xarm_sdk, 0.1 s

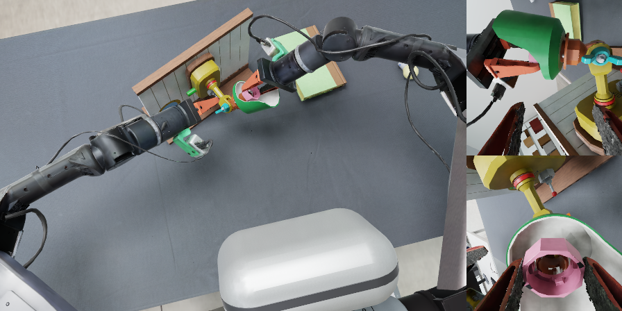R 508 -71 247, 6 68 -73, -12 -73 -68, 41. L 493 42 278, 38 -82 -43, 18 52 -83, 51. Camera 164 69 1029, 26 -7 -96, -25 -97 0
right.set_servo_cartesian([507.9, -70.6, 246.8, -137.3, 2.3, -7.6])
right.set_gripper_position(394)
left.set_servo_cartesian([492.8, 41.7, 277.7, -117.2, 20.3, -165.5])
left.set_gripper_position(484)

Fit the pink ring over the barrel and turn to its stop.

right.set_servo_cartesian([504.7, -69.3, 246.2, -137.2, 2.5, -7.4])
right.set_gripper_position(211)
left.set_servo_cartesian([492.9, 41.6, 278.0, -117.1, 20.4, -165.5])
left.set_gripper_position(478)
